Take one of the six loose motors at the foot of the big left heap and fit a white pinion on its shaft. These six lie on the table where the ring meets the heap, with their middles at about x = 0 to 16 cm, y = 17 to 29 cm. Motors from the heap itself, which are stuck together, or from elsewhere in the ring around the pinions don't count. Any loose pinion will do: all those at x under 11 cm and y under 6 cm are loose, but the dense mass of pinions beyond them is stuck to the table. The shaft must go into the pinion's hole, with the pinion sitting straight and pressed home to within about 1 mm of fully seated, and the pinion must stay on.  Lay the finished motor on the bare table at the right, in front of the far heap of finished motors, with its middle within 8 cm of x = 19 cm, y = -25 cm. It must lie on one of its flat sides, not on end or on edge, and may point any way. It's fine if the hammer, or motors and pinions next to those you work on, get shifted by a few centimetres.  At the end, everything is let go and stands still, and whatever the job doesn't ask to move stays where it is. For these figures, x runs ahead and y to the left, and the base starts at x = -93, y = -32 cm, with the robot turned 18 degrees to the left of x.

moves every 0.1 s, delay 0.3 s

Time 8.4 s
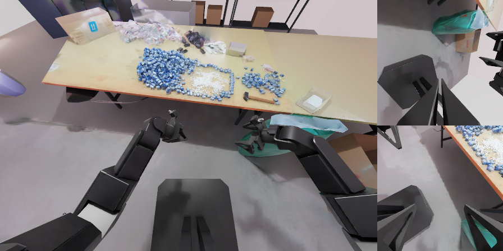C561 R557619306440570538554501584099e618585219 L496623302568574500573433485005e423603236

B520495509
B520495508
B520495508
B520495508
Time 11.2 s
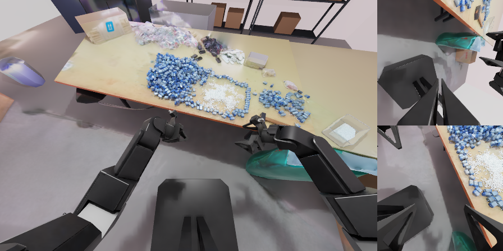C561 R557619306440570538554501584099e618585219 L496623302568574500573433485005e423603236

B520497509
B520497509
B521497509
B521497509
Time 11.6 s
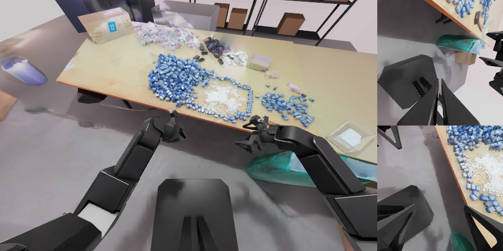C561 R557619306440570538554501584099e618585219 L496623302568574500573433485005e423603236

B521497508
B521497508
B521497508
B521497509
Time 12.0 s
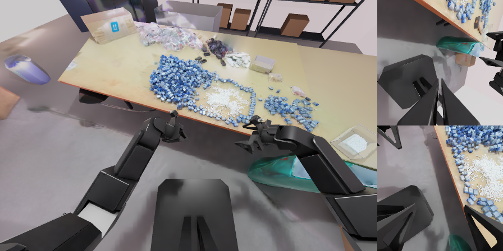C561 R557619306440570538554501584099e618585219 L496623302568574500573433485005e423603236

B520497509
B520497509
B520497509
B520497509
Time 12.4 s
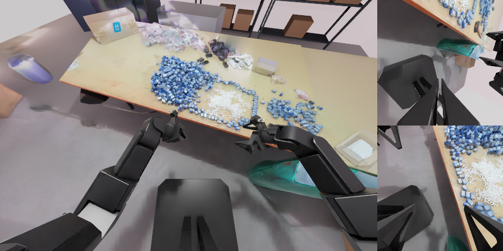C561 R557619306440570538554501584099e618585219 L496623302568574500573433485005e423603236

B521497509
B521497509
B521497508
B521497508
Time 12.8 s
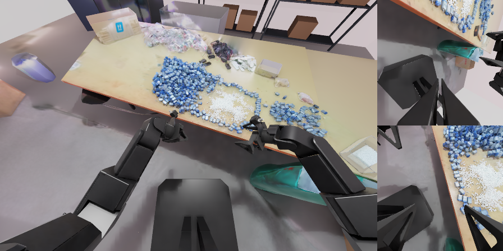C561 R557619306440570538554501584099e618585219 L496623302568574500573433485005e423603236

B521497508
B521497509
B520497509
B520497509
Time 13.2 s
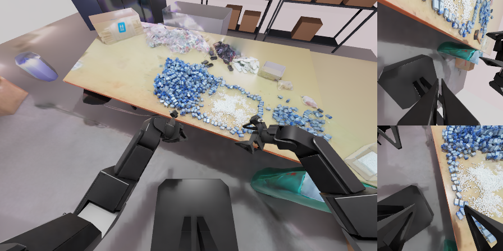C561 R557619306440570538554501584099e618585219 L496623302568574500573433485005e423603236

B520497509
B520497508
B521497508
B521497508
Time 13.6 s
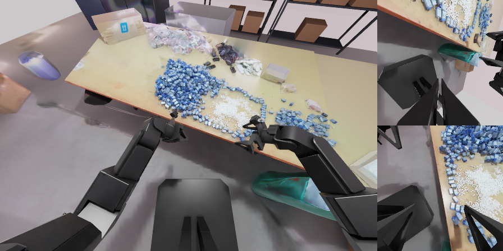C561 R557619306440570538554501584099e618585219 L496623302568574500573433485005e423603236

B521496509
B521496509
B521496509
B521497509
